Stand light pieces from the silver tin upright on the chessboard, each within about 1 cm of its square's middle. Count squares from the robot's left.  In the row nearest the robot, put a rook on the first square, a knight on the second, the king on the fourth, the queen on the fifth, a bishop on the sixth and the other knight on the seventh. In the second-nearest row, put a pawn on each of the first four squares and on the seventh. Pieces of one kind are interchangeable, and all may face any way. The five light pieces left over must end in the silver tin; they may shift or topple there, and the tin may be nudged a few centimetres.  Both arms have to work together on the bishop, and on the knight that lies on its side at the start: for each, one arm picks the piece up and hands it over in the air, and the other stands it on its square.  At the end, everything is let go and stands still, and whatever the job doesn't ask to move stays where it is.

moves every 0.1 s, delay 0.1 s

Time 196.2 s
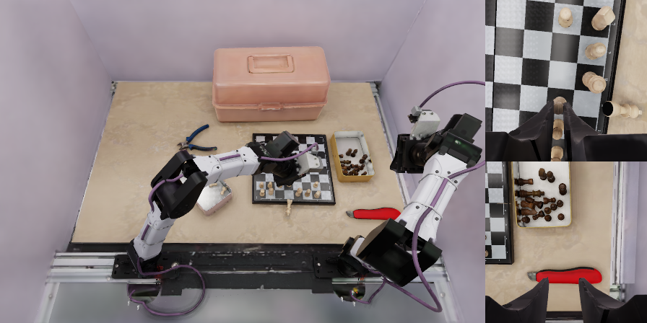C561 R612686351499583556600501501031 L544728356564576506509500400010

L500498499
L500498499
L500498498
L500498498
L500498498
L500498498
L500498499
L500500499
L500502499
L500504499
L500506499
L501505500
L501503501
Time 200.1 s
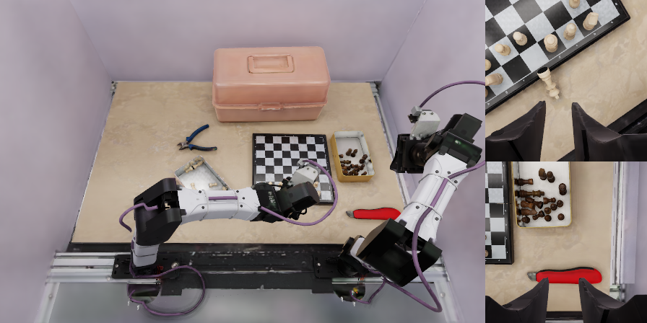C561 R612686351499583556600501501031 L542715331537570561589491455027

L485507515508469496500
L486504516507482499500
L490497513507489500500
L491494511506493501500
L492494509506495502500
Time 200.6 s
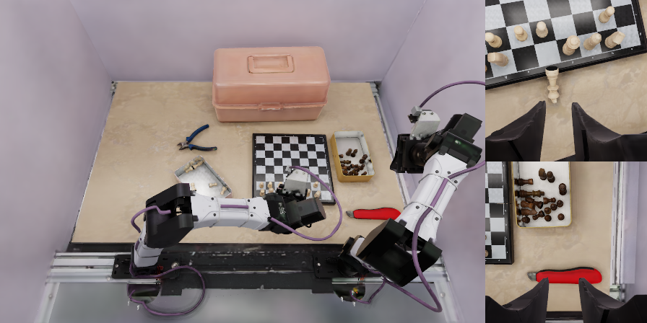C561 R612686351499583556600501501031 L540718333525567570596487477027

L492495508505496503500
L492495508505496503500
L492495508505497503500
L493495507505497503500
L494496505503498502500
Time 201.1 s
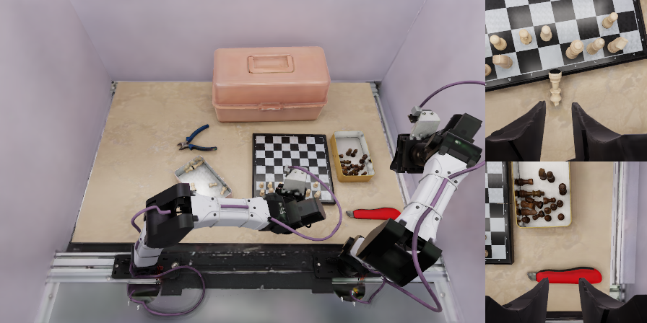C561 R612686351499583556600501501031 L539718334524566572597488479027

L496497504
L499497502
L500497501
L501497501
L502497501
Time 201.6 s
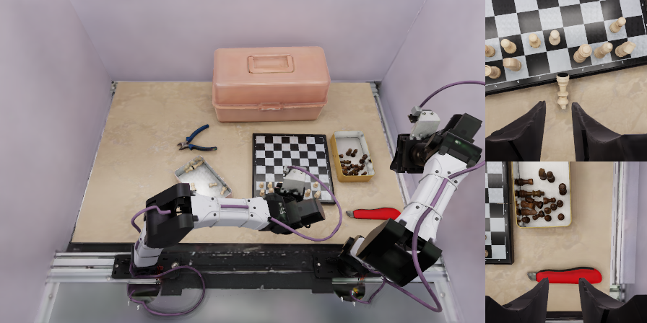C561 R612686351499583556600501501031 L537718335521564574598491480027

L502497500
L502497500
L502497500
L502498499
L502498499
L502498499
L501499499
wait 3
L502503501
L503505503
L505513508501501500500
L507520512
L508528514
L506535513
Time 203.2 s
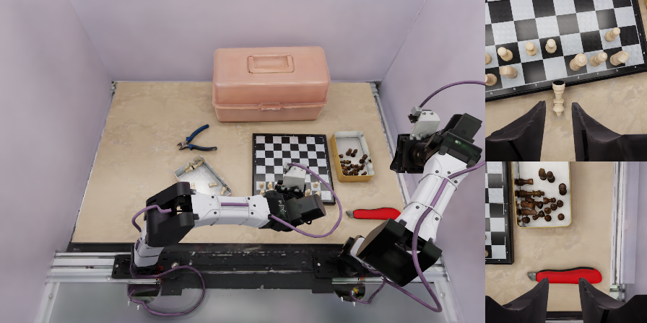C561 R612686351499583556600501501031 L540718339522563575597488481027

L504535510500502503500
L503532506499502503500
L502528504499502502500
L501525503499502502500
L500525502499502503500
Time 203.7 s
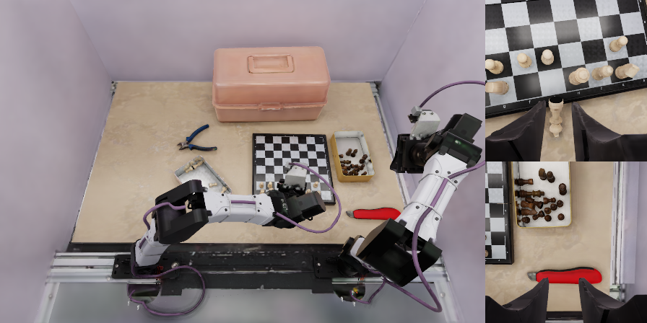C561 R612686351499583556600501501031 L542724343522561576598488482027

L499525501498503503500
L498526501498503504500
L498526501498503504500
L498524500498502504500
L497522498498502504500
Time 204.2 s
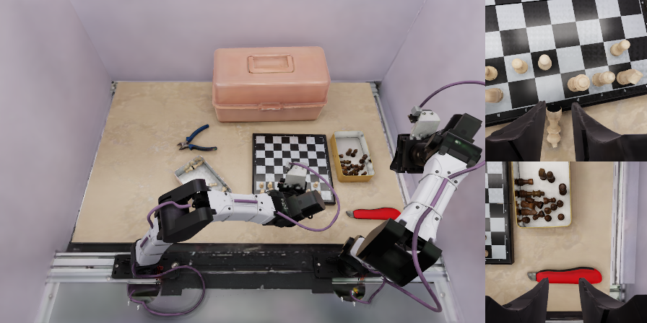C561 R612686351499583556600501501031 L542727345522561576597488481027

L497519497498502503500
L497516497498502503500
L497516497498502503500
L496517497498502503500
L496516497498502503500
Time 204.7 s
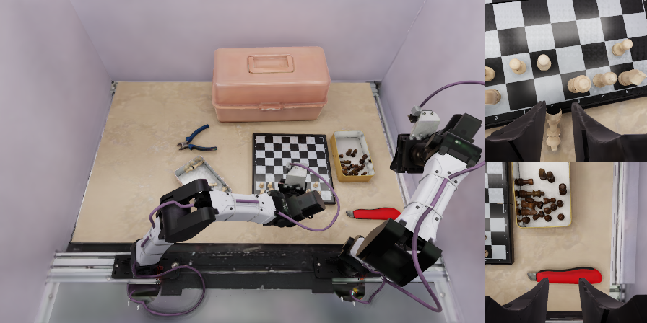C561 R612686351499583556600501501031 L543729345522562576597488481027

L496512498499502503500
L499505499
hold
L501498500
L500498500
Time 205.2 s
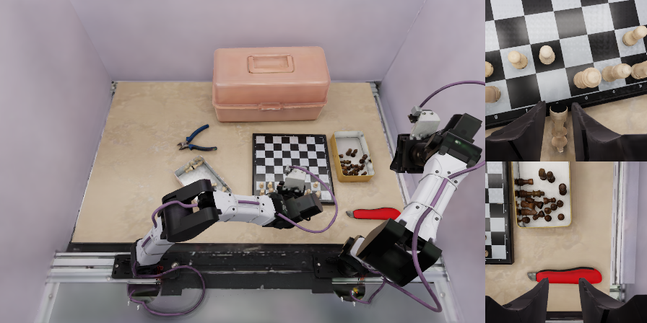C561 R612686351499583556600501501031 L541732344522563574597491479027

hold
hold
hold
L500498500500499500482
L500498500500499500482
L500498500500499500488
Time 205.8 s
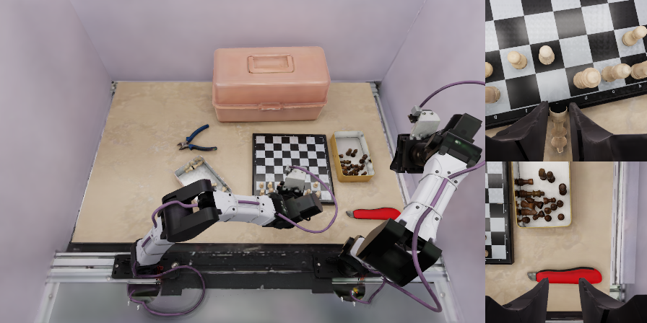C561 R612686351499583556600501501031 L541733344522563574597491479016

L500498500500500500494
L500498500500499500494
L500498500500499500494
L500494500
L500490500
L500480500
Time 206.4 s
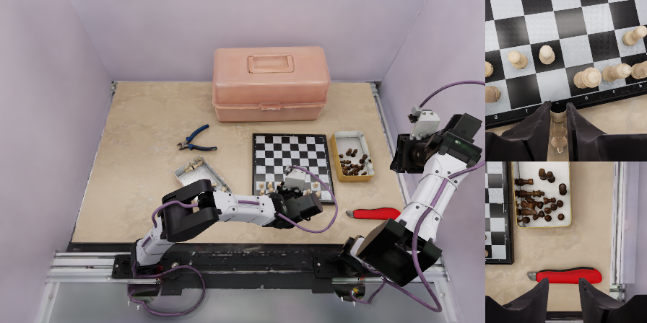C561 R612686351499583556600501501031 L541733344521564574597491479016

L501469501
L503455501
L504444501501500496490
L503437501501500495490
L502434501501500495504
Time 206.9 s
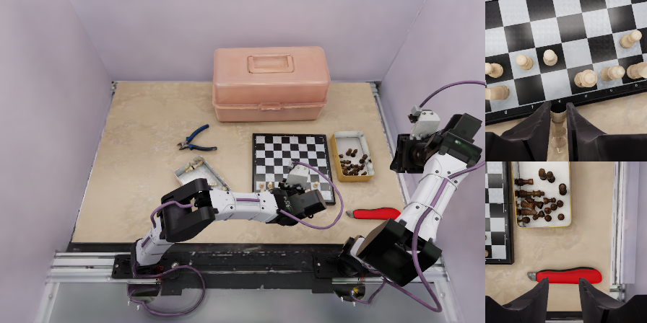C561 R612686351499583556600501501031 L541724344519565574598494479016

L501440502499499495500
L498449503497498496490
L493463507490496496490
L489472511484494495504
R492498501501497500500 L484478515476489492500
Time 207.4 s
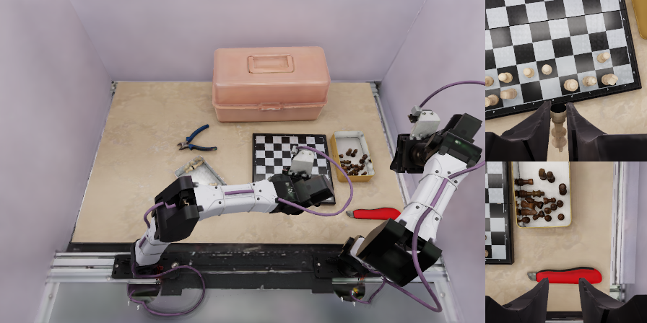C561 R612686351499583556600501501031 L542709347520568571598489483016

R484496502501494500500 L481485515470486490490
R462492504503486500500 L477494511462483489490
R441489506504479500500 L475504507456480489504
R416488506505471501500 L473511502451476488500
R402491505505467503500 L472514498447473487490
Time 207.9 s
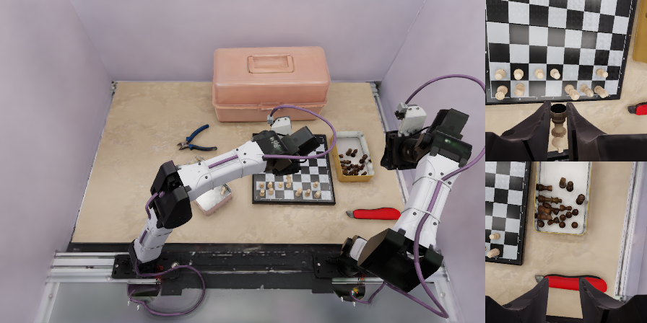C561 R598682355489579560598497521031 L533702358518587546595472515016

R392497504503464505500 L474512494446471485490
R390501505502463505500 L478507494446469483504
R394501509502465505500 L484503495449469482500
R399501513503468505500 L489499497452469482490
R414503517503473504500 L494496498458472484490
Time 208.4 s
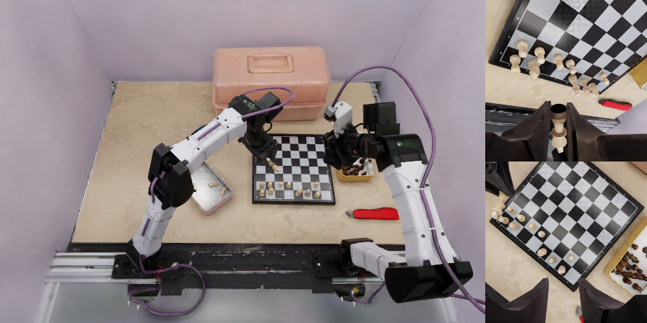C561 R557680354455575548573500568031 L521706363523597505576479562016

R423501519504477504500 L498492499462475485504
R444501517505484504500 L502490498471482487500
R458503514505488504500 L504488496477487489490
R476504510504494503500 L505489494484492492490
R487504507503497502500 L507491493489496494504
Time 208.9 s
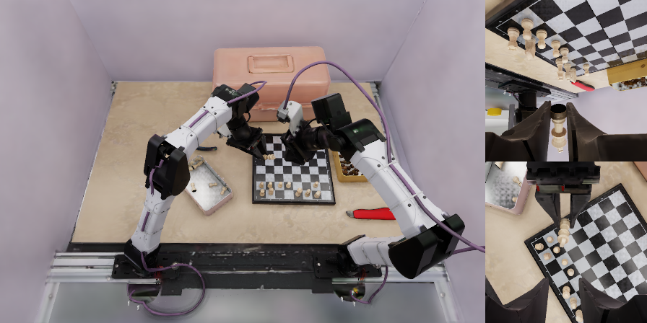C561 R532682358440572535551501586031 L518705366539590481552495585016

R493505504 L506494493492498495500
R495508502 L505496494494499496490
R496510501 L504497495494500497490
R497511500 L504498495495500497504
R497510500 L503498496495500498500
